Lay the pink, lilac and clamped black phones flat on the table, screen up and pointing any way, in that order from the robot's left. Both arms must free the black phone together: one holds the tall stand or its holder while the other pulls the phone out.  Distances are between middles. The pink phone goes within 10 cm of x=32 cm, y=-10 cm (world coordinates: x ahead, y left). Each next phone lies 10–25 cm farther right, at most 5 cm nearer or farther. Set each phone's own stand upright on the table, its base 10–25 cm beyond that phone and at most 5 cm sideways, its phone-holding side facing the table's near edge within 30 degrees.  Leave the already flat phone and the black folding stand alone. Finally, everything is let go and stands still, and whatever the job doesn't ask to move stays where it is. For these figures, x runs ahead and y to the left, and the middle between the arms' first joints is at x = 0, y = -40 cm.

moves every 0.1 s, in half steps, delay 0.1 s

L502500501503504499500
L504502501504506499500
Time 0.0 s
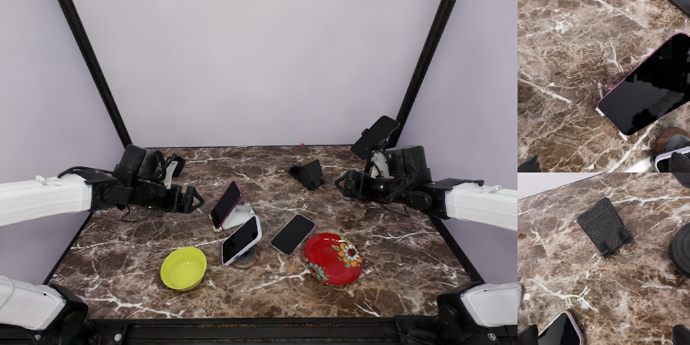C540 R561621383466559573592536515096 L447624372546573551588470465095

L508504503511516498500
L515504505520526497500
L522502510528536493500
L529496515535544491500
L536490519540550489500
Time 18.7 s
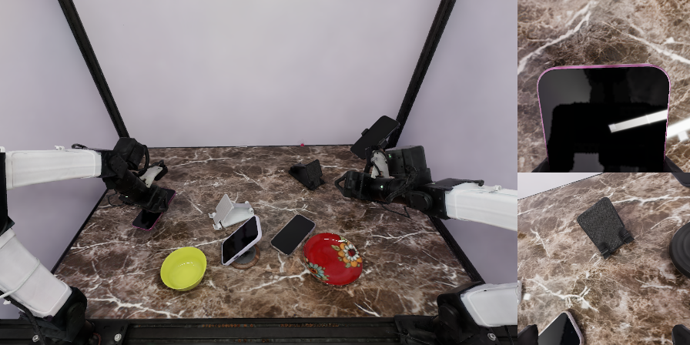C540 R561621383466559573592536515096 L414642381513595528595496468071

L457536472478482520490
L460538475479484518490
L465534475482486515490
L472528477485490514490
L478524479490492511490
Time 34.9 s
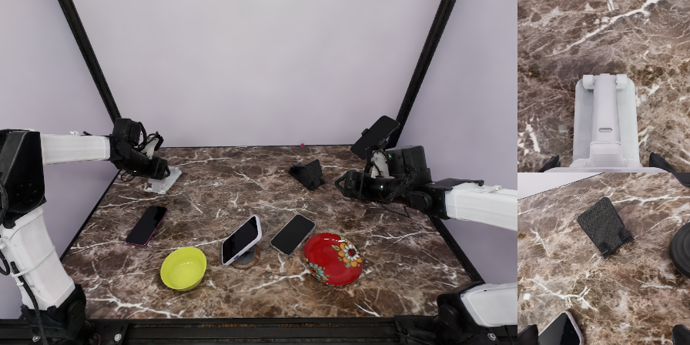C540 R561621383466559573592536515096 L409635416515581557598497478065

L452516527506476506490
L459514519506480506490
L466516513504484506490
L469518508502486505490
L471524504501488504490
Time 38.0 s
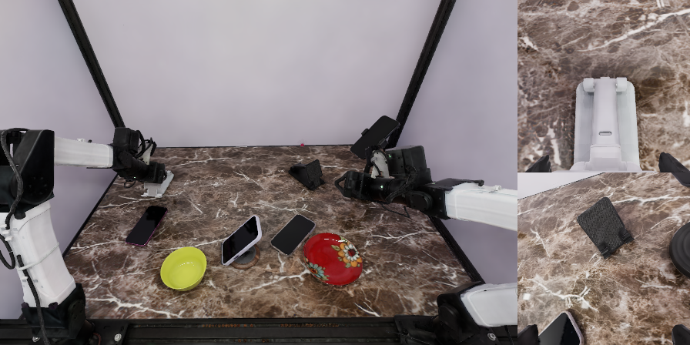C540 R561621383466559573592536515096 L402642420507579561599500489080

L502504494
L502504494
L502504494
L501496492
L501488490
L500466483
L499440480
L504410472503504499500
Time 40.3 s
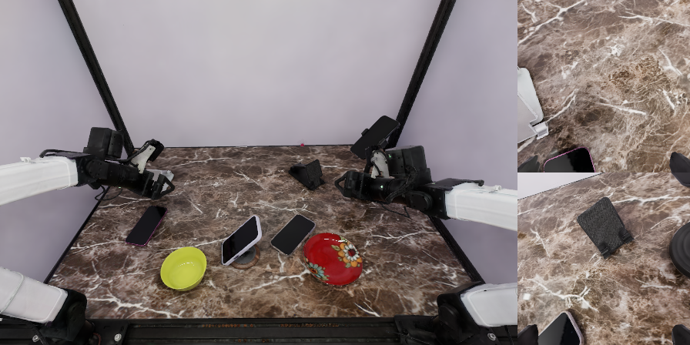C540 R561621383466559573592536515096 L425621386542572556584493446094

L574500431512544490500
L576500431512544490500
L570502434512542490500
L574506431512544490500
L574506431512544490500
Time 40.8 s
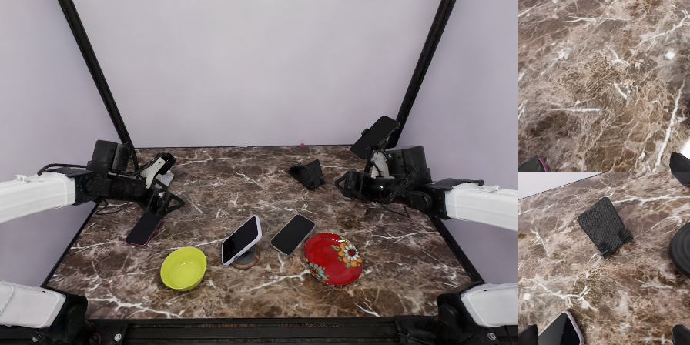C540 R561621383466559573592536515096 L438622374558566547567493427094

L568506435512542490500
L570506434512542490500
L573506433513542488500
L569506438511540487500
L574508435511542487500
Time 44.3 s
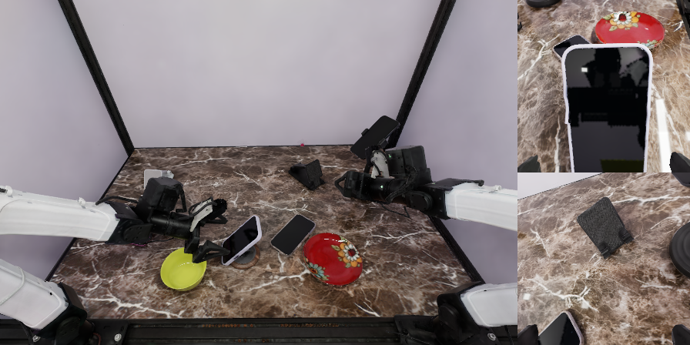C540 R561621383466559573592536515096 L475631348585552512514499401094

L504502501
L508504501
L520508503499500497500
L530510504
L541514510500500494500
L548512515503500492500
L548502521506498494500
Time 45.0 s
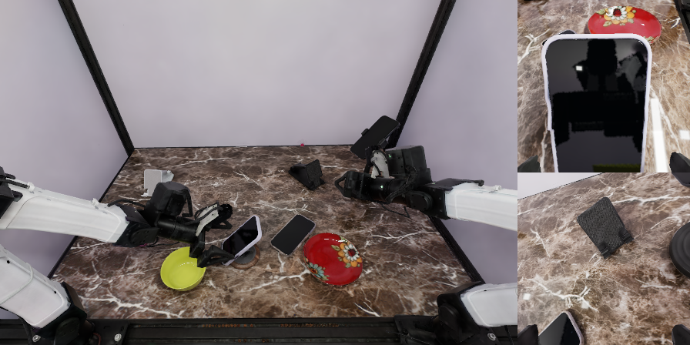C540 R561621383466559573592536515096 L479637346585553508512495401095

L547492523509496493500
L541478527512494491500
L534474529512494491500
L524476528508494494489
L518478526508494496489
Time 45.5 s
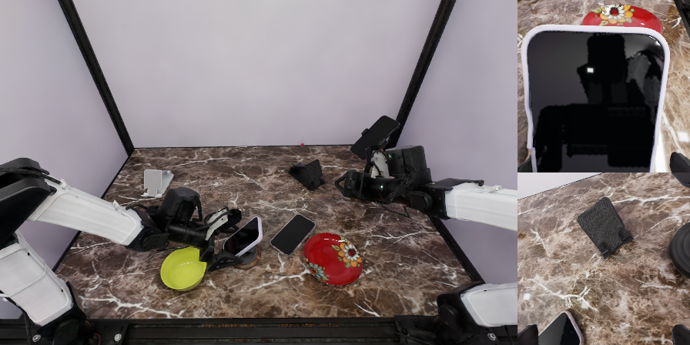C540 R561621383466559573592536515096 L483639346585552507511495401093

L517478523508494496492
L514480520508496496500
L514480520508496496500
L512482519508496496500
L507488515505496498500
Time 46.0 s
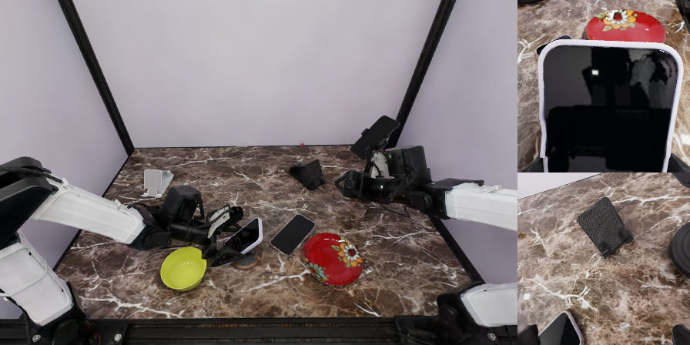C540 R561621383466559573592536515096 L485638348586550509512496401084

L504496508
L501500504502498501460
L501500504500498500460
L499498504500498500460
L499498504500500500460
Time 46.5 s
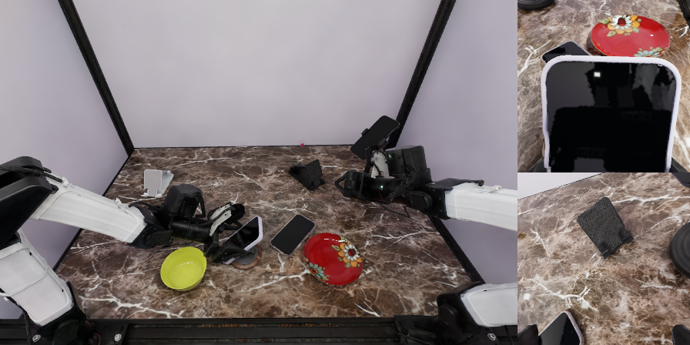C540 R561621383466559573592536515096 L486637349586550511513498401077

L499498502500500500460
L501496503
L504492499
L506478500
L506464500
L506442500
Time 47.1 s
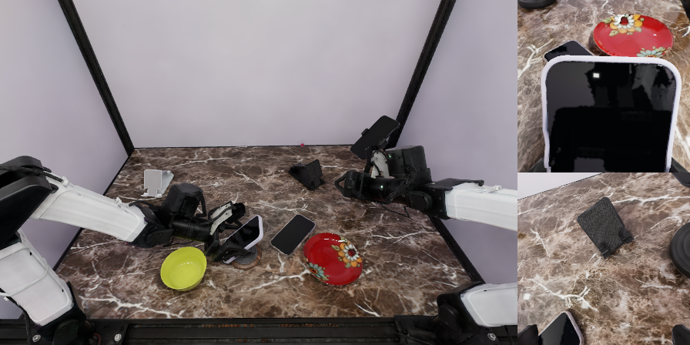C540 R561621383466559573592536515096 L486637350585551511514498401077

L505420498
L502402494504502495490
L498398493505504493490
L495420490502504494490
L492446487
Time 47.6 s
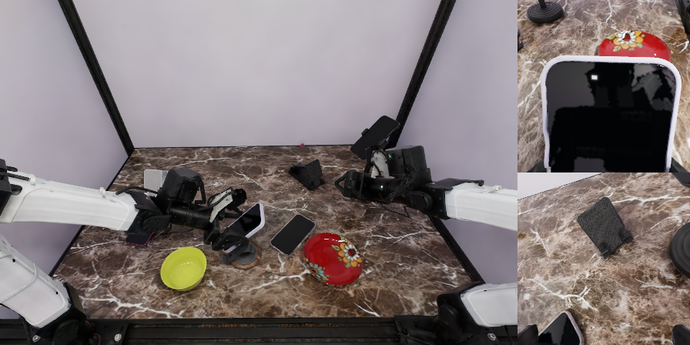C540 R561621383466559573592536515096 L487625351585550513515499401077

L493470485
L497476486
L500472489501504496490
L503468492503504492490
L504464495505504491490
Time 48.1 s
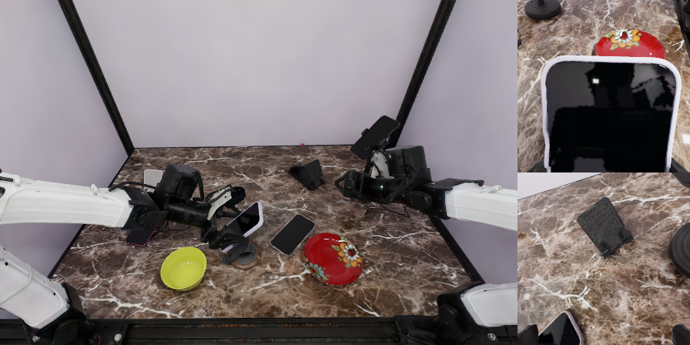C540 R561621383466559573592536515096 L485624350584554511515496401077

L503462497505504491490
L503466497505504491490
L503474497503504492490
L505490493
L503500492
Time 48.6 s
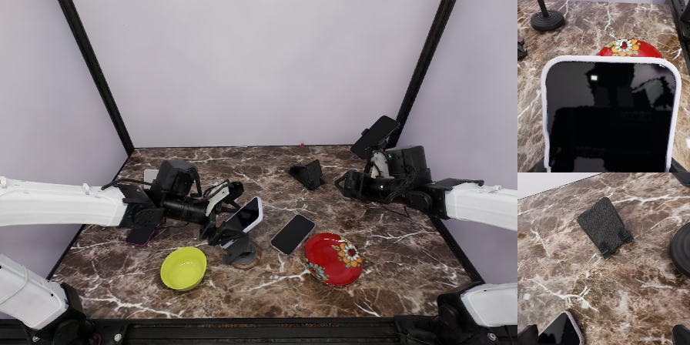C540 R561621383466559573592536515096 L486619350586550512515499401077

L502502494
L501504498
L501504498
L500504500
L500504500
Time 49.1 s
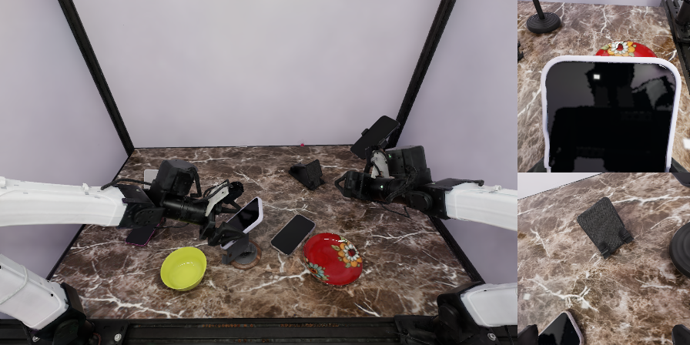C540 R561621383466559573592536515096 L486619349586550510513498401077

L500504500
L499504502
L501504503
L499504502
L501504503
L496504505499496504490
L491506507498492506490
L477506517492484510490
L463508525488474515490
L446512538481462523490
L434508549480454527490
L426504552479450529490
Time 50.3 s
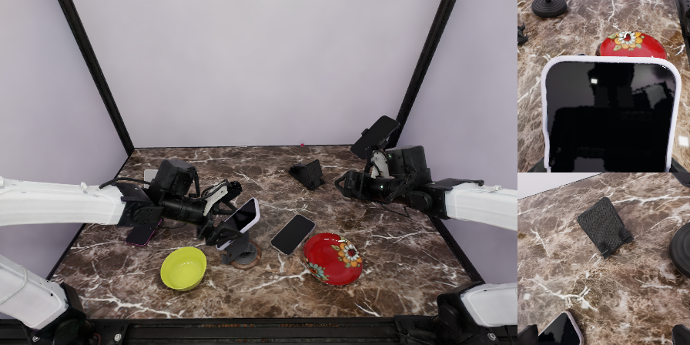C540 R561621383466559573592536515096 L482621351582555514521493403077

L422508553478446531490
L417518547476446532490
L416524544475446534490
L413528541475446534490
L413528541475446534490
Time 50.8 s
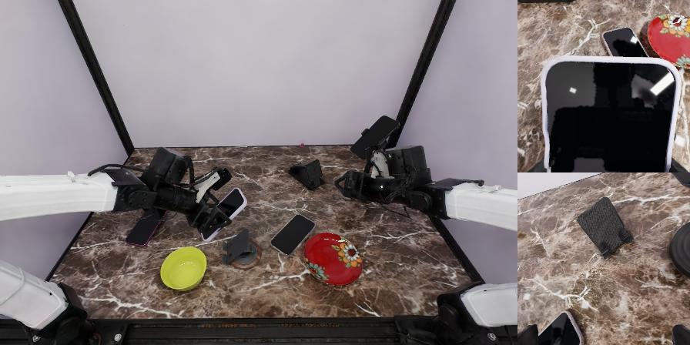C540 R561621383466559573592536515096 L471622361566570528551486415077

L414536539473446535490
L414542539472444537490
L414552537471444539490
L412556532469444538490
L413558530471446539490
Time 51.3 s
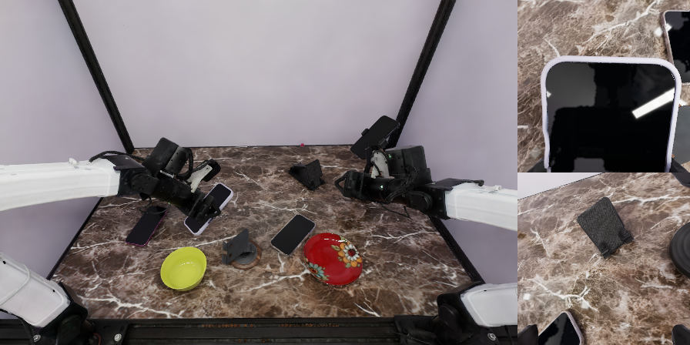C540 R561621383466559573592536515096 L461626368548581533572485432077

L413556528471446539490
L415558525471446539490
L416560521471446539490
L417564517473446539490
L419568513473448539490
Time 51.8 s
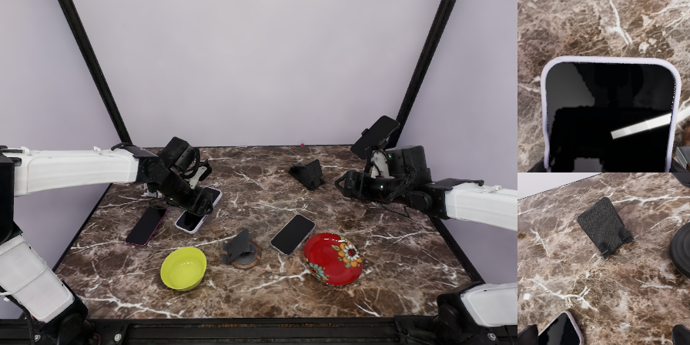C540 R561621383466559573592536515096 L451636376524592530591489460077

L433550504480460533490
L439548497483468530490
L445542493486474527490
L451542493487476525490
L453536494489480524490
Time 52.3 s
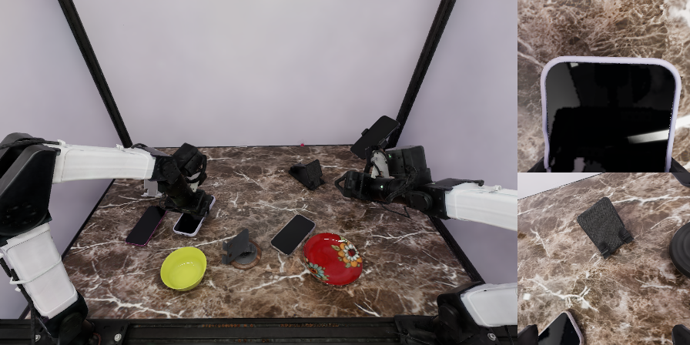C540 R561621383466559573592536515096 L447645378511596524597495476077

L457532491491484520490
L460526492493488519490
L462526493496490518490
L463530491496492518490
L463532491496492518490
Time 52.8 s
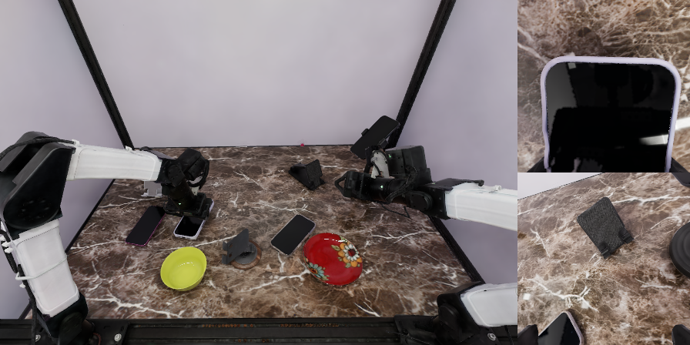C540 R561621383466559573592536515096 L446649379508597523598496480077

L460534488494494517490
L457536483493494519490
L456534480491494518490
L458530476491494520490
L458526476491494520490
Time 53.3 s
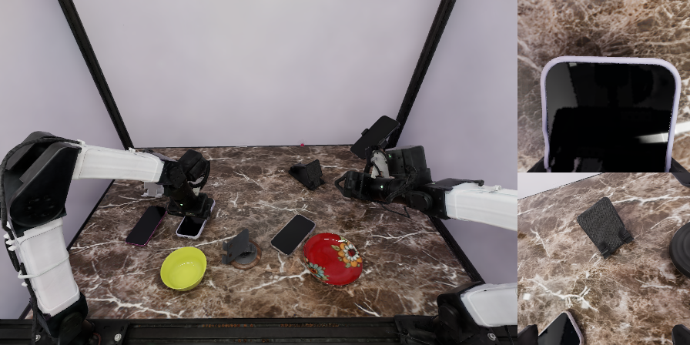C540 R561621383466559573592536515096 L446650380509597524598496481077

L456526476491494520490
L458524476491494518490
L458522476491494518490
L459522477491494518490
L467516480493496514490
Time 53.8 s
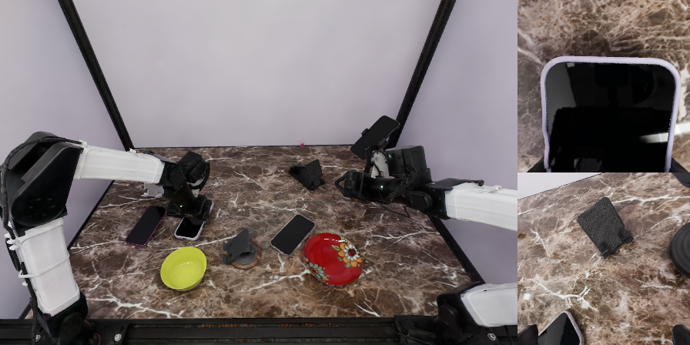C540 R561621383466559573592536515096 L444652379504597523598500482077

L478510484494498511490
L489504490496500505490
L498500495
hold
hold
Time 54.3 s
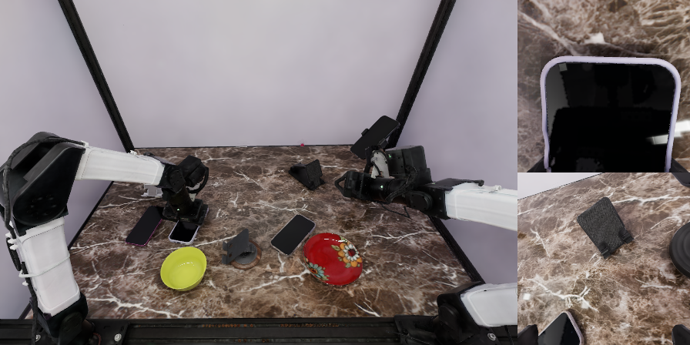C540 R561621383466559573592536515096 L441653377499598520598504483077

hold
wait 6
L502498501501500498517
L502498501501500498517
L502498501501500498516
hold
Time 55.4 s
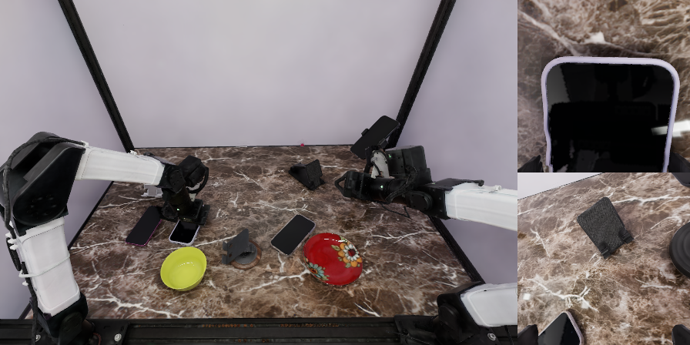C540 R561621383466559573592536515096 L441653377499598520598504483091

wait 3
L502488501
L502480501
L500454500
L500430500
L506404500503506499500
L513390500506512496500
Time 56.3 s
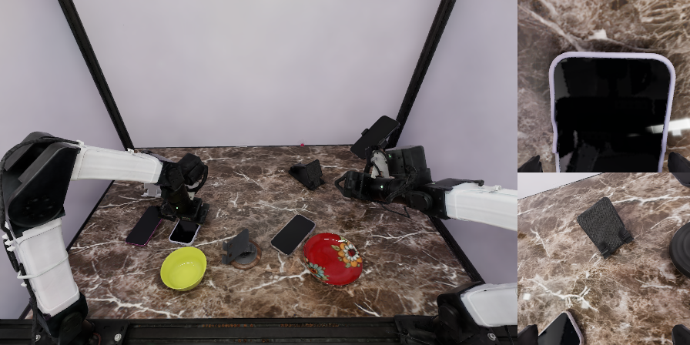C540 R561621383466559573592536515096 L440650377499598520598504483092

L518400485506524494500
L523416470505536493500
L532436458505546491500
L542448453506554489500
L550458450508560488500
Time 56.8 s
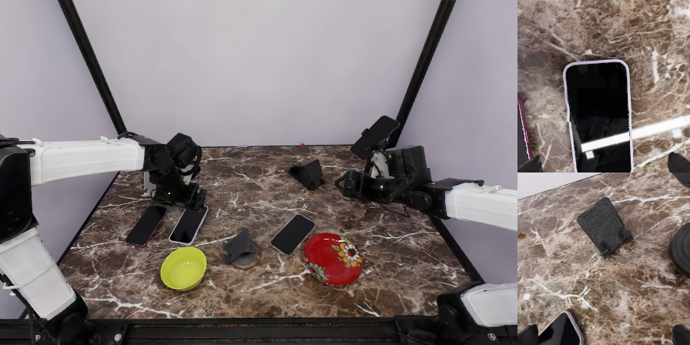C540 R561621383466559573592536515096 L444632375510596527595499468092

L549470445508562488500
L551478446509562486500
L557478448512564483500
L560480451513564481500
L564478451516564480500
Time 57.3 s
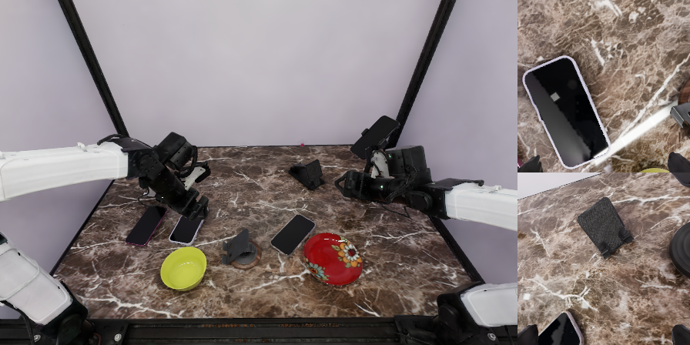C540 R561621383466559573592536515096 L451628366525593526579495439092

L568482452516564480500
L570484453516564480500
L572488454516564480500
L572490454516564480500
L572494454516564478500
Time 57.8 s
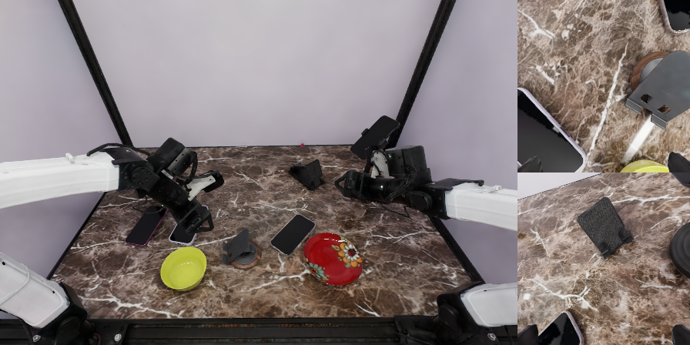C540 R561621383466559573592536515096 L459626358540589521556494417092

L574496454516564478500
L574500460514558478500
L569504467514552479500
L562508475511544483500
L552518480507534487500
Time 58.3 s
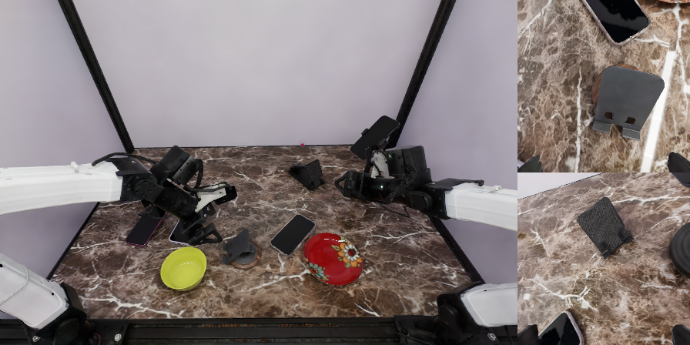C540 R561621383466559573592536515096 L469626352554583514528497404092

L544522484503524491500
L537522486503518492500
L534520489500516494500
L533518491500514494500
L531520490500514494500
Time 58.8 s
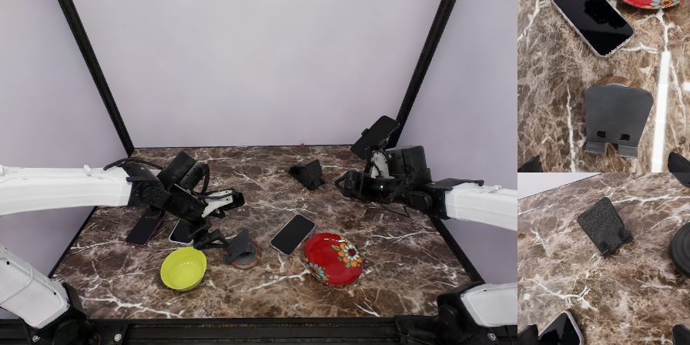C540 R561621383466559573592536515096 L474629351558581510518499402092

L532520488500514494500
L528516487499512496500
L523514489499510496500
L517510487499510497500
L515508488499508497500
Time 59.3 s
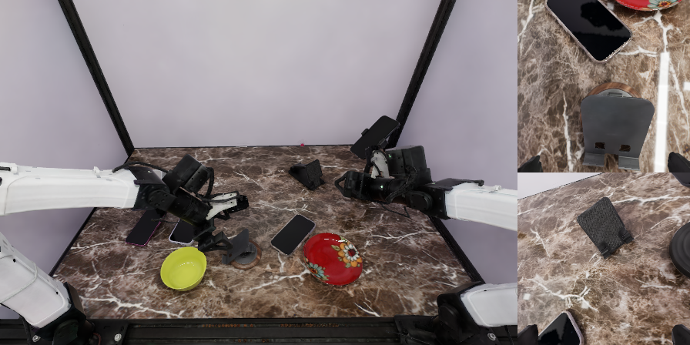C540 R561621383466559573592536515096 L476631351559580510516500401092

L513508488497508497500
L515508488497508497500
L512508490496508499500
L507508492498506499500
L504504495
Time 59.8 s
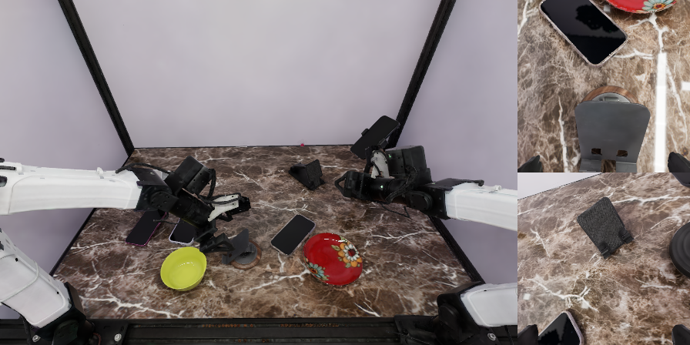C540 R561621383466559573592536515096 L478632349560580507513499401092

hold
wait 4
L502502501
L506506502500502500500
L516518504500506500500
L526530505500508500500
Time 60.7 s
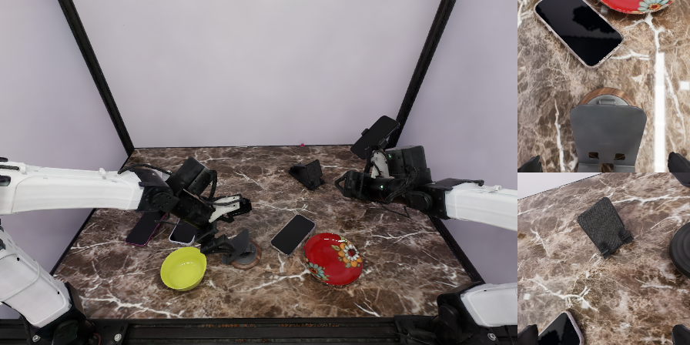C540 R561621383466559573592536515096 L479633349561579506511499401092

L536542506500508500500
L544542507501508498500
L543530509503504497500
L542520513504502495500
L534506517505500493500
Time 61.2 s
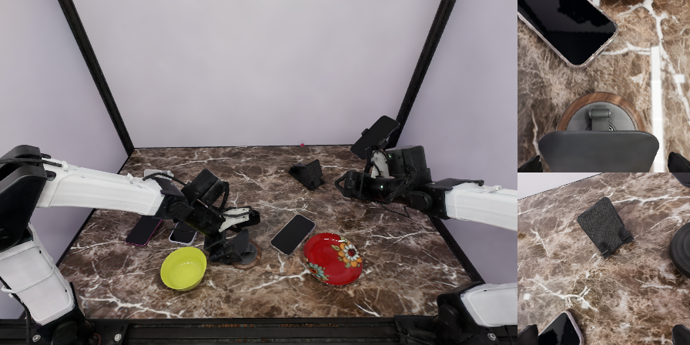C540 R561621383466559573592536515096 L484643348558581501506497400092

L529496519505498493500
L521490518505498493483
L517486517504498495483
L516484514504498495488
L514486514
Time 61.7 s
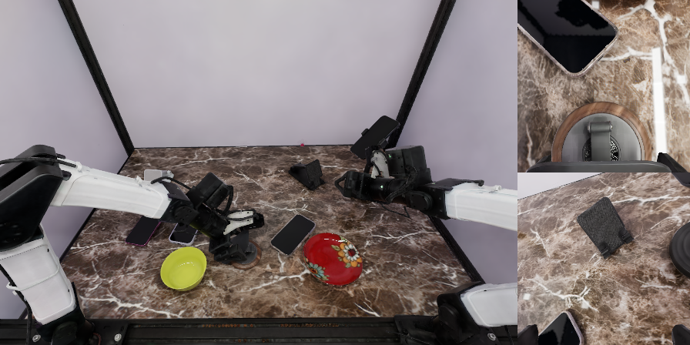C540 R561621383466559573592536515096 L485645349560580502506498400076

L514486514
L512486513
L509490510
L504494506
L499500502500498500460
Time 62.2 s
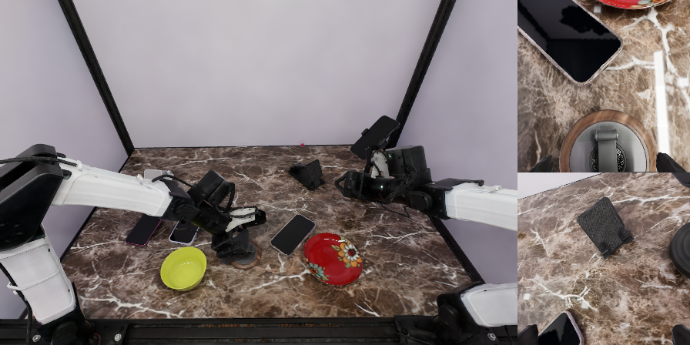C540 R561621383466559573592536515096 L487643350561579503506499400075

L499500502499498502460
L497502501499498502460
L497502501499498502460
L497502501499498502460
L497494501
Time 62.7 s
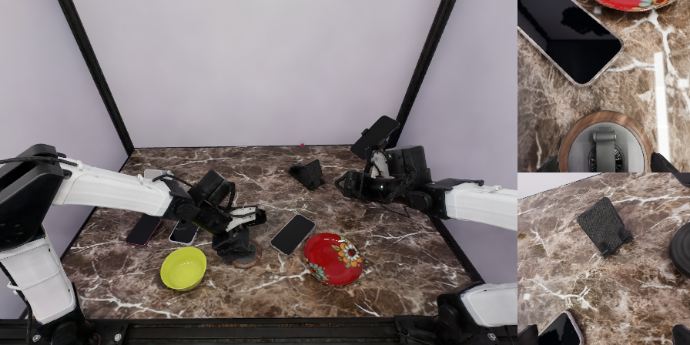C540 R561621383466559573592536515096 L487643350561579503506499400067

L497488501
L497470501
L497452501
L499436502
L501422503
L501422503506500494490
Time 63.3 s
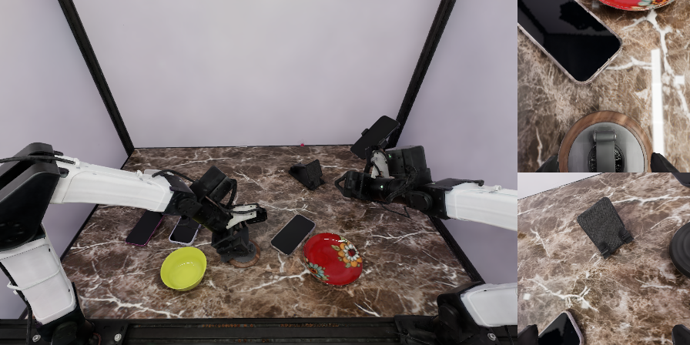C540 R561621383466559573592536515096 L487640350558581501507496400067

L500428500506500494490
L500444500506500494490
L498460499506500496490
L500466500506500496490
L502466501506500494490
